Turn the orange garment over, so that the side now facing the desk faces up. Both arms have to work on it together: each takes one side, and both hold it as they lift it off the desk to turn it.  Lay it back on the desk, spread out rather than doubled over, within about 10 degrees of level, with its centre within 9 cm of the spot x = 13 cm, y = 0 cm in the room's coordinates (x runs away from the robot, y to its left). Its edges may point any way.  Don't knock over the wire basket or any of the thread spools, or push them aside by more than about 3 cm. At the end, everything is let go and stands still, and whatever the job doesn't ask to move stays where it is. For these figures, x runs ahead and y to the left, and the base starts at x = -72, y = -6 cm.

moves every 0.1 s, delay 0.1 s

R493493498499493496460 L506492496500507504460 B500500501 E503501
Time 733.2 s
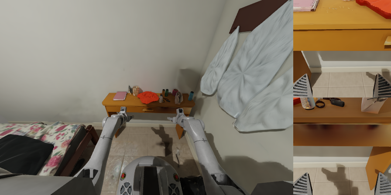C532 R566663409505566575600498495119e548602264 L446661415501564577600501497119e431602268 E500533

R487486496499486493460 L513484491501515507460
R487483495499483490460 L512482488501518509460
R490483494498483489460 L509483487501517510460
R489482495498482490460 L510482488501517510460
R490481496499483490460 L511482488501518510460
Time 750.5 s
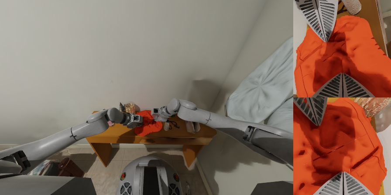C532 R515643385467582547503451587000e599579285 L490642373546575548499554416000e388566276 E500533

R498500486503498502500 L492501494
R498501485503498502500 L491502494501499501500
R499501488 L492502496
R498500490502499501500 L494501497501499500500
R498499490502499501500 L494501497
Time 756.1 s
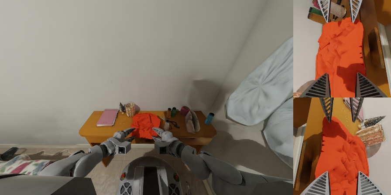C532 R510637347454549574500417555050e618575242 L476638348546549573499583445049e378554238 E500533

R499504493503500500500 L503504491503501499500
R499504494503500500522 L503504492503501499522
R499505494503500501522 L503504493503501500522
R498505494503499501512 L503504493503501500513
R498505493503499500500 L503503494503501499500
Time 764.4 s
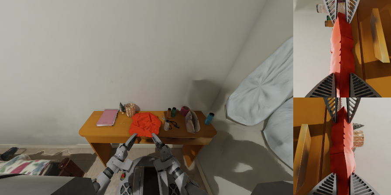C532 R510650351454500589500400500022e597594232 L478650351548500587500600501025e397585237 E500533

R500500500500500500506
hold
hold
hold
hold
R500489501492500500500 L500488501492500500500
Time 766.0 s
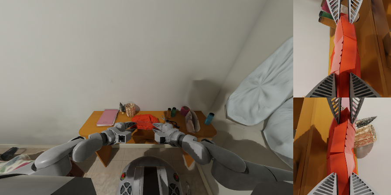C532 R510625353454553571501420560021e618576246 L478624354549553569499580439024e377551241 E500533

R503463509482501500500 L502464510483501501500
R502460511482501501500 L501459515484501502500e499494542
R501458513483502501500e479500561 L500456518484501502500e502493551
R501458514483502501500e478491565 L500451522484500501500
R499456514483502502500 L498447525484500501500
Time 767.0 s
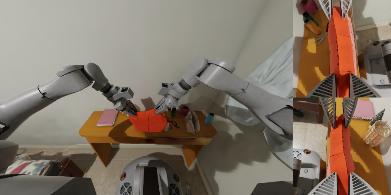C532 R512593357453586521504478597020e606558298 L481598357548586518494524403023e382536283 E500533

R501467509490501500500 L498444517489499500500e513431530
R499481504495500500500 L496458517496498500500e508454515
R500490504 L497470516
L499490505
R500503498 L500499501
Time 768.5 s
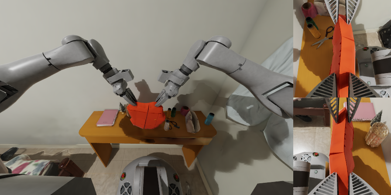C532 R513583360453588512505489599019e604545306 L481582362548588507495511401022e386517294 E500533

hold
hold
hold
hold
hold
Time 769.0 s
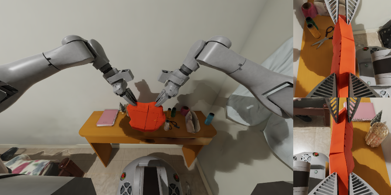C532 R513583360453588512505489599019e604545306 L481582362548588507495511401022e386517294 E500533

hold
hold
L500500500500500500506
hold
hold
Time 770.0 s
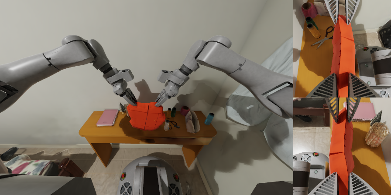C532 R513583360453588513506489599018e604545306 L481582362548588507495511401021e386517294 E500533

hold
hold
hold
hold
hold
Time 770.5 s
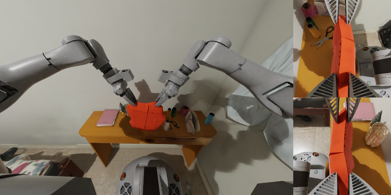C532 R513583360453588513506489599018e604545306 L481582362548588507495511401021e386517294 E500533

hold
R500500500500500500506
hold
hold
hold
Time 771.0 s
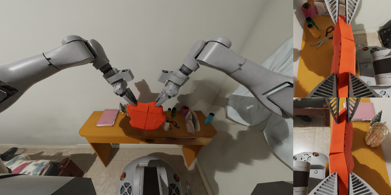C532 R513583360453588513506489599018e604545306 L481582362548588507495511401020e386517294 E500533

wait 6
R500506500498500500500 L499506500499500500500
R499512500497500501500 L499512501498500500500
R499515499497500501500 L499516501497501500500
R499511499e505496498 L500511501e502491503
R499510502498500500500e505491499 L500511502498500500500e502488502
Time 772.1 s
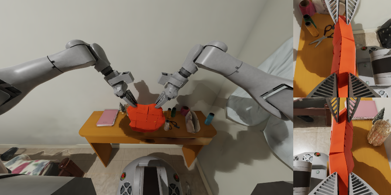C532 R513587360453588509505492600017e604547306 L480587362547588504494508400020e386518295 E500533

R501508508499501500500 L500504507500500500506
R500511507 L500508507499500500500
R500509503 L500507504
R500509504498500500500e504491500 L500508505e503492503
R500510509e503487501 L500509508e504490505
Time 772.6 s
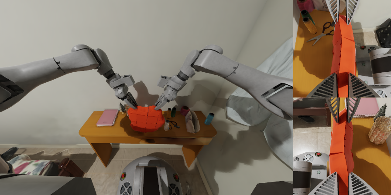C532 R513593361453588507506495600017e605546305 L480592363547588502494505400020e388516297 E500533

R501504516 L501502514
R501503511 L501502511500500499500
R500505510 L501505510
R500506513e499490503 L501507511
R500507514e499488504 L501508512e508492510
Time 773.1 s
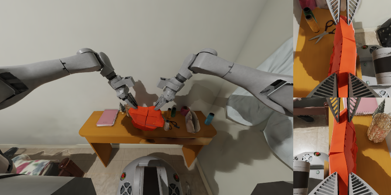C532 R513597366453588506506496600017e606543306 L480595369547588502495505400019e390514300 E500533

R501501517500500500500 L501507512e509490510
R500502516 L501499517
R500506514 L501503515
R500508512 L502506514
R500508511e497494503 L502508513e511495511
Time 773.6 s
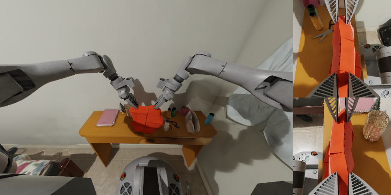C532 R513599373452588506506496600017e604541308 L481599375547588502495505400019e394513304 E500533

R500507509e498493503 L501507510e510493509
R500502513 L502501513
R500506513 L502505513
R501510512 L502510511
R500511510 L502511510
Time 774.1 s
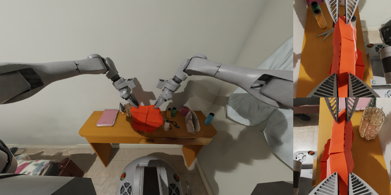C532 R514603379453588506506496600017e602540309 L481602381547588502495505400019e398512308 E500533

R500512508 L502511510e512497510
R500512508e497497503 L502511510e512496510
R501512509e497496503 L503506513
R501507512 L503507512
R500509511501500500506 L503511509
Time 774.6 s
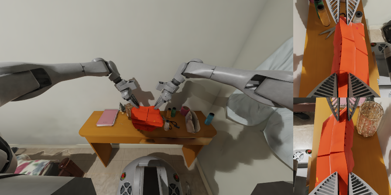C532 R514609384453588506506497600016e600540311 L482608386547588501495505400019e402512311 E500533

R500511510 L503513509
R500510506 L502510505e511498508
R500510506 L502509505e511497508
R500511508 L503504511
R501513508e494499504 L503508511
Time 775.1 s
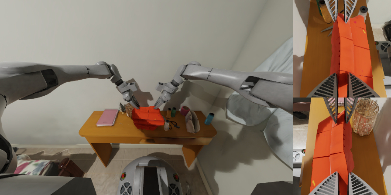C532 R515612388452588507506496600016e598541312 L482613389547588501495504400019e406512314 E500533

R501515507e493499504 L503512509
R500509511 L502513508
R499506507 L502509505
R499508506 L502510504e513501507
R500512506 L502511505e515502509
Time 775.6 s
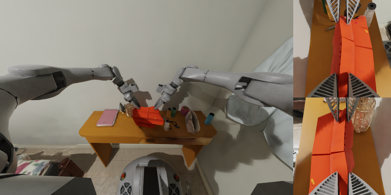C532 R515618393453588507507496600016e595542313 L482618394547588502495505400018e411515318 E500533

R500514507 L504508510
R501515507 L504509510500501500506
R500515506 L503512507
R500510502 L503509504
R499510501e495498503 L503509503
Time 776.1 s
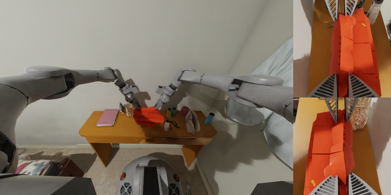C532 R516623397452588507507495600015e591544315 L483623399547588502494505400018e418517321 E500533

R500511502e494498503 L503509503
R499507507 L503509504
R499506506 L502508504
R499508504 L503507504
R499508502 L503507503e514501505
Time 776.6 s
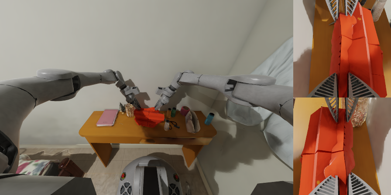C532 R516627400453588507507496600015e588545316 L483627402547588501494505400018e422519323 E500533

R499508501 L503506502e513501505
R499507501 L503501504
R500507501 L503502503
R500507500 L503504502
R500507499 L503504501
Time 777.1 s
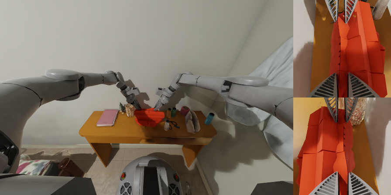C532 R516629402452588507507495600015e586546317 L483629404547589501494505400018e426521325 E500533

R500507499 L503504500
R500507500e496497502 L503504500
R500507500e495497502 L503504501
R499502504 L503503502e512502503
R499503503 L503504501
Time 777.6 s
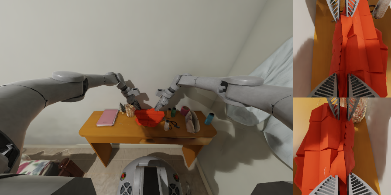C532 R517632402453588506506496600015e584546317 L483632404547588501494504400018e430523326 E500533

R499504502 L503502503
R500506501 L503503502
R500507499499499500506 L503505500
R500506499 L504504499
R500504498 L503503498
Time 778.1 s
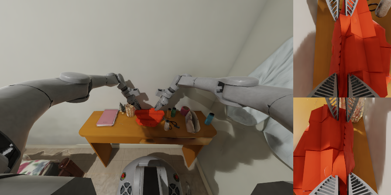C532 R517633404452588507507496600015e582547318 L484633406547588502494505400018e434524327 E500533

R499503497 L503501497
R499503497 L503501497
R500503497 L503501497
R500502498 L503501497
R499502498 L502500498
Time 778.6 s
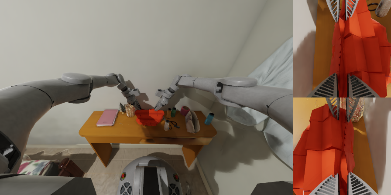C532 R517634404452588506506496600014e581547318 L484633406547588501494505400018e435525327 E500533

R499501499 L502500498
L502500498
L502500499
hold
hold
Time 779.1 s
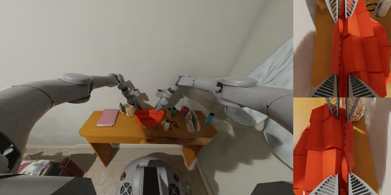C532 R517634404453588506506496600014e581547318 L484633406547588501494504400018e435525327 E500533

hold
hold
hold
hold
hold
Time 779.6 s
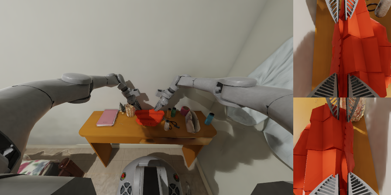C532 R517634404453588506506496600014e581547318 L484633406547588501494504400018e435525327 E500533

hold
hold
hold
hold
hold
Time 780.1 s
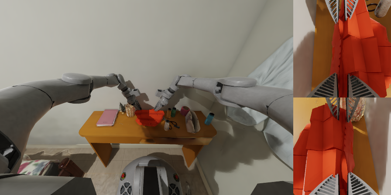C532 R517634404453588506506496600014e581547318 L484633406547588501494504400018e435525327 E500533

hold
hold
hold
hold
hold
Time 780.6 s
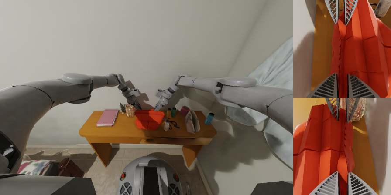C532 R517634404453588506506496600014e581547318 L484634406547588501494504400018e435525327 E500533

hold
hold
hold
hold
hold
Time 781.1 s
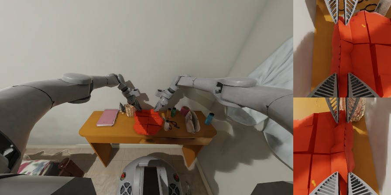C532 R517634404453588506506496600014e581547318 L484633406547588501494504400018e435525327 E500533

hold
hold
hold
hold
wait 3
R500503505504500499522 L501503504503499499518
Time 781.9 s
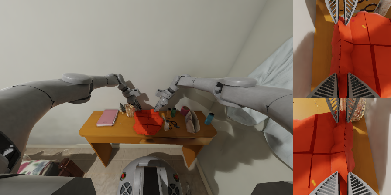C532 R517634404453588506506496600014e581548317 L484633406547588501494504400018e434525326 E500533

R500505510508500499522 L502506508507499499518
R502507513512500499522 L499507511511499500520
R506508514514501499511 L494507513513499500511
R506507508508501499506 L493504508508500501506
R507505508509501499508 L492503508509500501508
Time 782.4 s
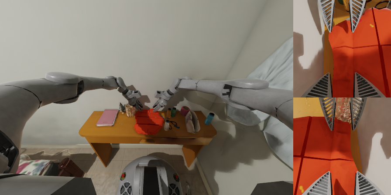C532 R515635409453586520505480598043e588548315 L487635410549586514495519402042e425523324 E500533

R505503514513501498507 L495501513514500500508
R506504508509501498500 L494502508510500500505
R506500506509500499500 L494496506510500501500
R506494509513500499500 L496491509513500501500
R506486503512501499500 L495483504511499500500
